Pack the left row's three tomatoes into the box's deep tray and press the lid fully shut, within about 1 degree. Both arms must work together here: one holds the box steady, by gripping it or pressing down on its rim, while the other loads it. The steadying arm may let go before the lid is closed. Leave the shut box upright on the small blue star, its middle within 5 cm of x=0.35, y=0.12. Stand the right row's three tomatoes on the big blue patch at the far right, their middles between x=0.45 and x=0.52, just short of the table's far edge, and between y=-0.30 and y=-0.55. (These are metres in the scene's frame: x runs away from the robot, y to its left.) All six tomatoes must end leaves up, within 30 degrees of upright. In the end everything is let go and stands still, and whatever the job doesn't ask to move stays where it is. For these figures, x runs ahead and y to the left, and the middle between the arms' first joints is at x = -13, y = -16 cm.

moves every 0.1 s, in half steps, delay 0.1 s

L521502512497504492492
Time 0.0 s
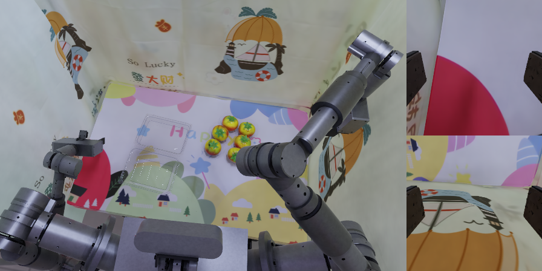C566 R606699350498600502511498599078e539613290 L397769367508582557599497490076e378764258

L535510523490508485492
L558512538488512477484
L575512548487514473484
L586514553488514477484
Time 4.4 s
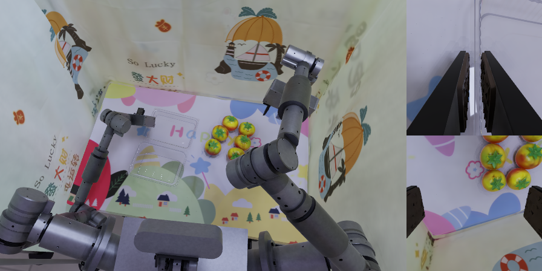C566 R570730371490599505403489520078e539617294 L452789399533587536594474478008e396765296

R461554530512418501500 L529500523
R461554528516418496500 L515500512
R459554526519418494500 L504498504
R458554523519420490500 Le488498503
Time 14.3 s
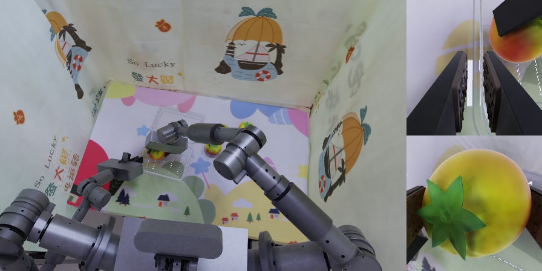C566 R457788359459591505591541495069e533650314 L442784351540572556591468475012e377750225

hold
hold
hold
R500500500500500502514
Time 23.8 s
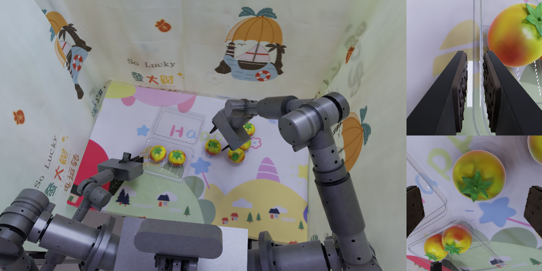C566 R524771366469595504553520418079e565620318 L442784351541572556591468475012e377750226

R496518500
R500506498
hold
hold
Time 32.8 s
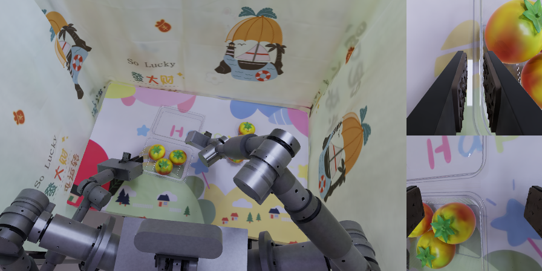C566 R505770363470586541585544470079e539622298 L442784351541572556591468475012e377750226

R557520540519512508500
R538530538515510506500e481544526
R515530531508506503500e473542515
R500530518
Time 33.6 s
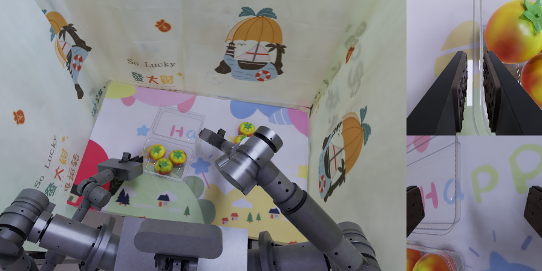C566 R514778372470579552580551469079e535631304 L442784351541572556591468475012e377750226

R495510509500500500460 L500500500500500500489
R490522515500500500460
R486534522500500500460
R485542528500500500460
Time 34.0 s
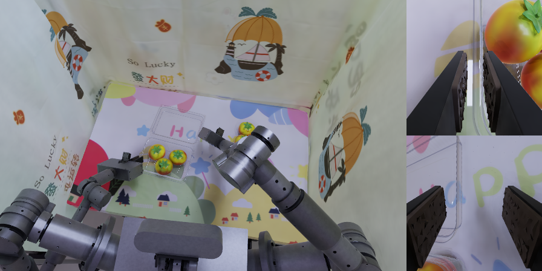C566 R511782375469579553580552469027e534635306 L442784351541572556591468475012e377750226

R487542526500500500474
R488538523500500500495
R490532519
R492524515
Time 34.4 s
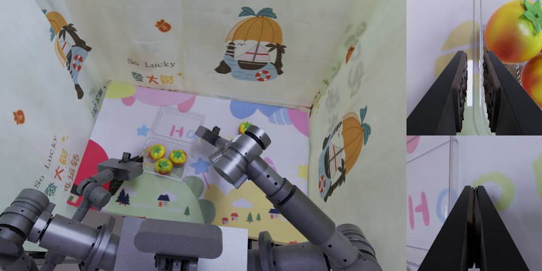C566 R509789381469579553580552469000e532642310 L442784351541572556591468475011e377750226

R483512510
R473504507
R486482518
R503462530502500500500
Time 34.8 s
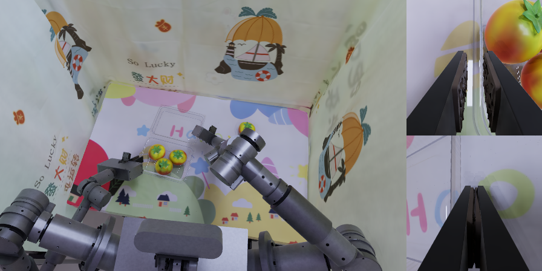C566 R506789384470580552580551468000e532644310 L442784351541572556591468475011e377750226

R507458531504500502500
R506462523
R504464522504500502500 L498500500
R500460522 L498500502
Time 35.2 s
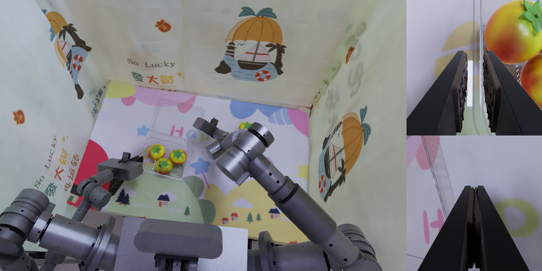C566 R507781389469578555579553470000e536639311 L442784351541572556591468475011e377750226

R489458529504496502500 L491500509500498500490
R480456538504494502500 L485498514500496500490
R470456543504494502500 L478498522500492500490
R463454550504492502500 L473498529500490500490
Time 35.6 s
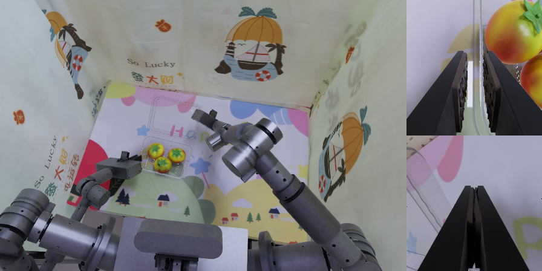C566 R504773396467576555580554474000e539635311 L439784353539572557592468478011e378751227

R454454555502490502500 L469500533500490500490
R448454558502490502500 L468500536502488500490
R446454558504488502500 L464500538502488500490
R442454556504486502500 L462498540500488500490e493518531
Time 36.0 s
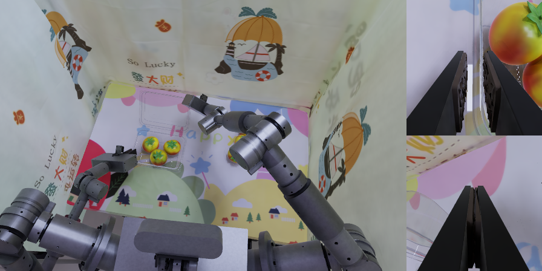C566 R492763408461574554581556482000e543634315 L432784361534572561593468485012e378754232

R441456552502488502500 L462498542500486500490
R439456551502488502500 L462498542500486500490
R442458544502488502500 L464498540500486500490
R446458538502488504500 L466498540500486500490
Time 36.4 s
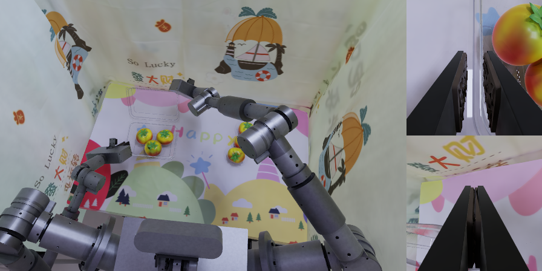C566 R479753419455573552582557491000e548637320 L424784370528572564595468494011e379758238

R450464525502488504500 L470498537500488498490
R456470517502490502500 L472498535500488498490e491512529
R462476502502492502500 L475500529500490498490
R469480493504494502500 L478500524500492500490
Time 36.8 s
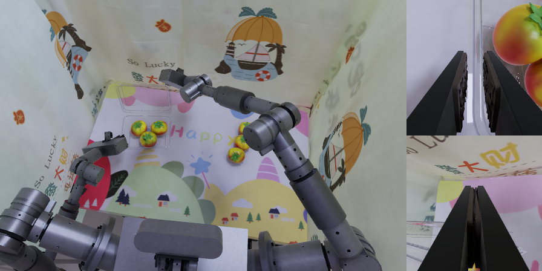C566 R468746422449571549581559499000e550639323 L418784377523572566595468502011e379760244

R482484480 L486500516500494500490
R489486471502496502500 L489500509
R494490483e506486495 L492502505
R500496496
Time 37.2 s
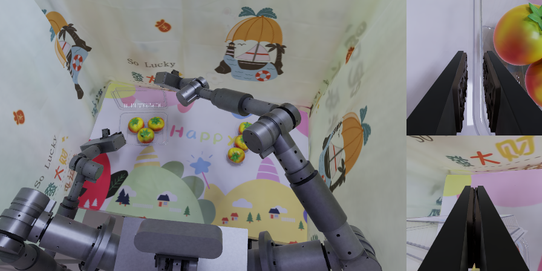C566 R466745418448570549581559502000e550638321 L417784379522572566595468503011e378761246

hold
hold
hold
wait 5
R501500492 L500498500500498500526
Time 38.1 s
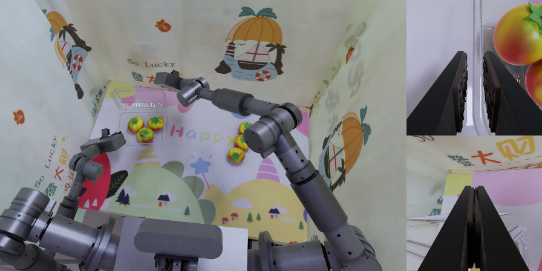C566 R466744418448570549581559502000e550637321 L416784379522572566594467504011e378761246

R500498482498500498500 L500498500500498500526
R501498470496498496500 L496476498500500500512
R502500462496498496500 L490452497
R503504451494498497500 L506438477499500508500
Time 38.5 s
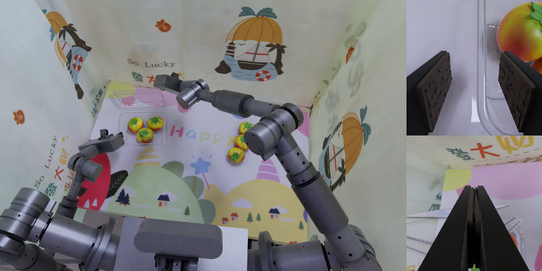C566 R467744412449572547582558501000e549634319 L414780378520573566595469504037e378762248

R502508445491498495500 L526432457496502517500
R502514441491496495500 L539446448494504519500
R501520438491496495500 L546460445494502521500
R502530439491496493500 L543472449496502517500
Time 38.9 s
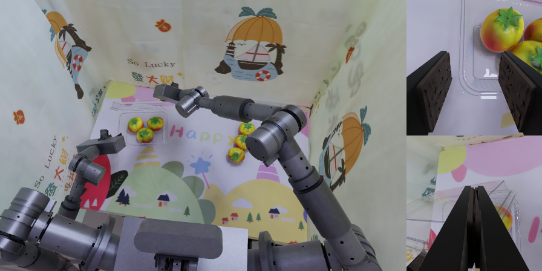C566 R467748398451577540584554499000e548629315 L422768366509578562599486503037e382764254

R502534443491496493500 L538476458495504513500
R502542445491496495500 L527482469495502511500
R503546449491496495500 L522486478499500508500
R501552456489496493500 L511492489e492502517
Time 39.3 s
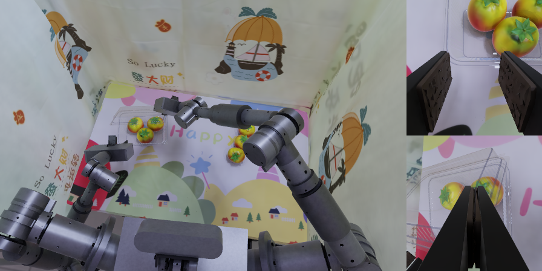C566 R468757387453582533587550498000e546631314 L427766359504580559600493502037e385765259

R500556462489496493500 L504496498e486500516
R503560470491496493500
R501564474491496495500
R500556482491496495500
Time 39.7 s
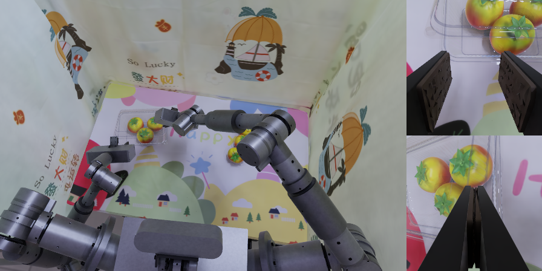C566 R468768381456586527588547497000e544635315 L427765359504580559600494502037e384765260

R501546490491498495500
R511506491
R521468488
R535456488
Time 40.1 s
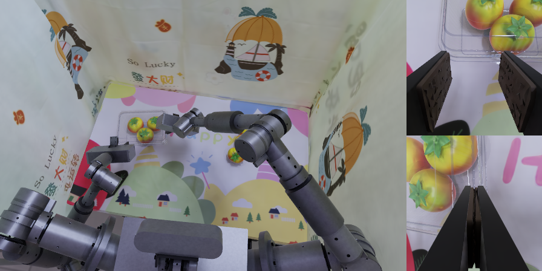C566 R471770377458588523590544496000e547635317 L427765359504580559600493502037e384765260

R547456489 Le491500507
R547468491 Le489500507
R542478496
R524490495
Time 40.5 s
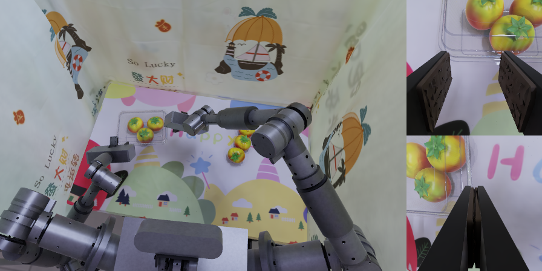C566 R480764376458588523590544496000e552628316 L427765359504580560600493503037e383765261

R504496500
hold
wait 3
R528500499498502496540 L512504523500500502500
R554502496493506493540 L527506547498502504500
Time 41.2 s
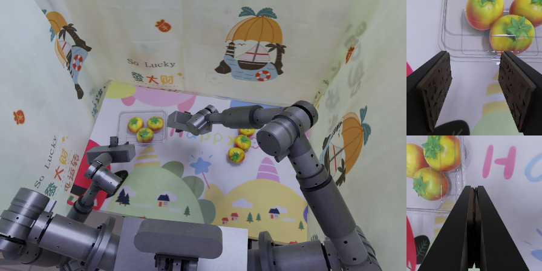C566 R484764375459589522590543495028e556625316 L428766362503581559600495502037e386766266

R580502496489510489540 L532504557500502504500
R600500495484514486539 L534502557500500504500
R610500496484516484525 L530506551500500504500
R612500496484516482505 L529506547502500504500e510500555
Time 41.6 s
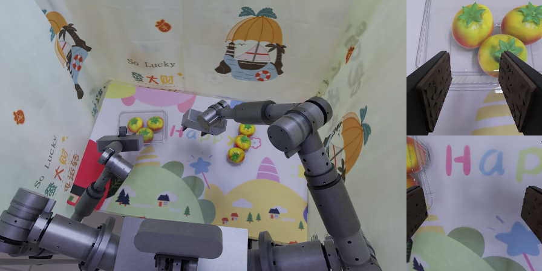C566 R503764374470594516593533483078e561622316 L435767373501580559600498502037e390767276

R614500494484516482500 L522516536e498498538
R614500494486516483500 L515524529500502502500
R614502494488516481500 L508530515
R612500494488516481500 L503528506
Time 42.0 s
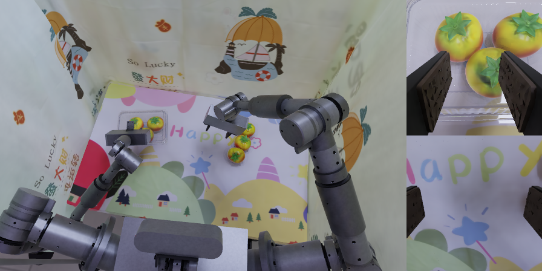C566 R531765372487599507593514467078e566618316 L438772379500580559600499501037e390767281

R602502493488516483500 L500524502
R594504494490514483500 L498520500
R572518496493510487500 L500510500
R554530498495508490500e508518519 L500504500
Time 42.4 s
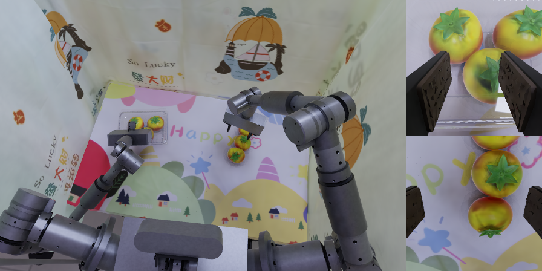C566 R548766371498600502591503458078e568618317 L439774380500580560600499501037e390767280

R532534497497504494500e506520519 L498472496
R512534499 L497442492
R504518500 L482448464500500498500
R502504498 L467458437501502494500
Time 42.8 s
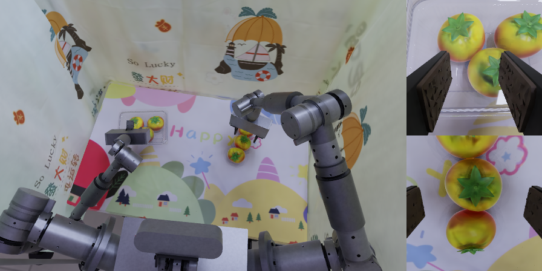C566 R553772371500600500590500456078e568621320 L436766376501580560600498502037e389767279

L460482428499502494500
L463498432499502494500
L470504447
L476504460500500498500
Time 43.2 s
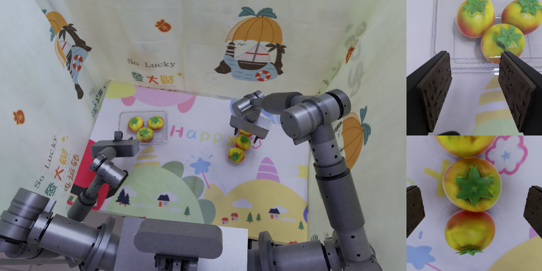C566 R552772371500600500590500457078e568622320 L429764361505581559600494500037e384766268

L488504481
L495504494
hold
hold
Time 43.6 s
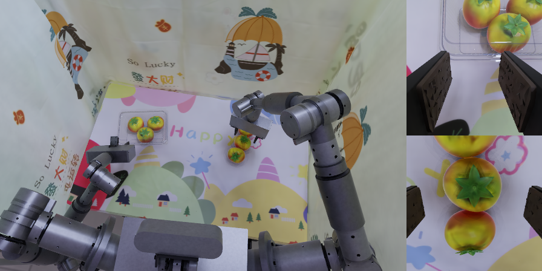C566 R552772371500600500590500457078e567623320 L428764359505580559600493500037e381765263

hold
R498528498506502499500
R496556496512502499500
R497560494508498499500
R500558498504498500500
R500548500
